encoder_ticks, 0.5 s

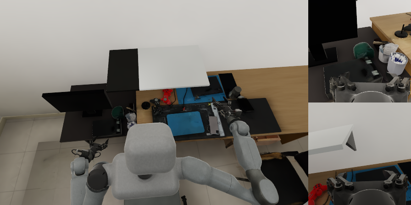R joints 35 -27 -78 106 88 -10 -11, 491 -556 286, 94 8 -34, 3 -99 -13, 89. L joints 117 -69 -71 -136 -23 32 33, 293 325 129, 78 -24 -58, -29 -96 0, 89. Camera -88 -42 1328, 48 -3 -88, -7 -100 -1
2449,1744,1165,3257,3044,1932,1923,89,3378,1266,1237,503,1791,2416,2419,89

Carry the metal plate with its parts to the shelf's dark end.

2380,2000,1055,3102,3319,2111,2255,89,3378,1266,1237,503,1791,2416,2419,89
